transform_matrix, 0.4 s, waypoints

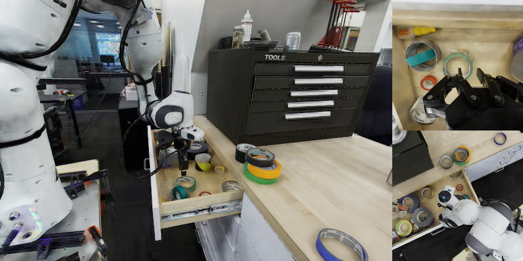R 461 116 -86, 0 0 -100, 20 98 0, 38. Camera 181 -546 380, 43 83 -36, 89 -45 2
matrix: -0.979 0.202 -0.005 0.461 0.202 0.979 0.003 0.116 0.005 0.002 -1.000 -0.086; gripper: 0.038

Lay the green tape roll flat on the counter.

matrix: -0.978 0.208 0.001 0.474 0.208 0.978 -0.001 0.125 -0.001 -0.001 -1.000 -0.106
